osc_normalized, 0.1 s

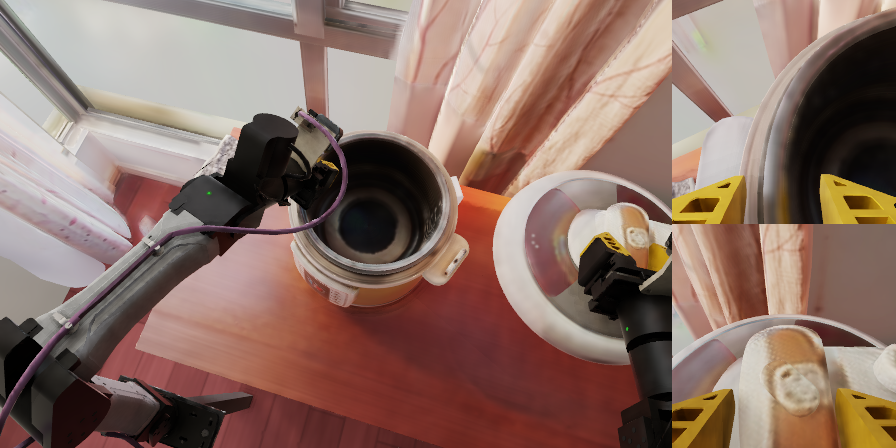R 396 -282 375, 92 4 -39, 5 -100 2, 47. L 468 131 232, 74 -26 -62, -38 -92 -7, 33. Camera 151 -2 839, 34 11 -93, 31 -95 0

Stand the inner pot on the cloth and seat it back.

[0.000, -0.002, 0.000, -0.008, -0.002, 0.000, 0.97, 0.001, -0.002, 0.004, 0.000, 0.000, 0.000, 0.27]
